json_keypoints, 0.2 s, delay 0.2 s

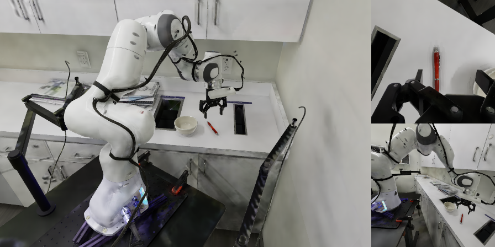R 640 -1 108, -11 -14 -98, -81 59 1, 88. Camera -334 -480 878, 66 45 -60, 55 -83 -1
{"arm": {"points": [653.2, 15.7, 226.3, 683.1, -32.9, 107.7, 596.0, 31.0, 108.7]}}

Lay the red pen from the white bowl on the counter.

{"arm": {"points": [653.5, 15.8, 225.8, 684.0, -32.7, 107.4, 596.9, 31.1, 108.0]}}
